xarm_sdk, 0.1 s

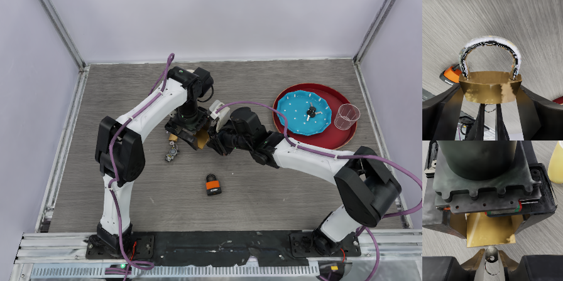R 295 26 126, 46 73 -50, 83 -55 -5, 19. L 317 65 116, -1 4 -100, 87 -49 -3, 67. Camera -173 7 954, 49 2 -87, -1 -100 -3
right.set_servo_cartesian([294.9, 26.0, 125.9, -174.4, -59.8, 51.4])
right.set_gripper_position(189)
left.set_servo_cartesian([317.2, 65.2, 115.6, -178.5, -1.7, 60.5])
left.set_gripper_position(654)

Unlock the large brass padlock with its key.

right.set_servo_cartesian([297.7, 26.5, 125.8, -151.2, -56.0, 33.8])
right.set_gripper_position(126)
left.set_servo_cartesian([313.5, 59.3, 116.6, -178.6, 0.2, 59.5])
left.set_gripper_position(255)
